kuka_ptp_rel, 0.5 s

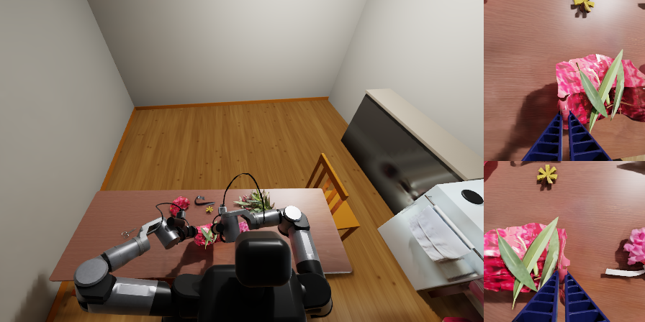R joints -92 -21 66 -104 -61 87 5, 342 124 127, 39 23 -89, 16 -97 -18, 9. L joints -61 111 -65 -136 89 44 33, 318 272 125, 36 -22 -91, 10 -96 27, 9. Camera -91 50 1168, 67 -4 -74, -4 -100 2

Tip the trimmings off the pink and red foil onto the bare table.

R: PTP_REL {A1 -1.55, A2 -6.62, A3 -4.91, A4 -5.91, A5 -5.77, A6 4.13, A7 -0.64}
R: GRIP(0.0)
L: PTP_REL {A1 -5.80, A2 -1.66, A3 5.76, A4 -1.44, A5 6.06, A6 7.31, A7 -3.46}
L: GRIP(0.0)
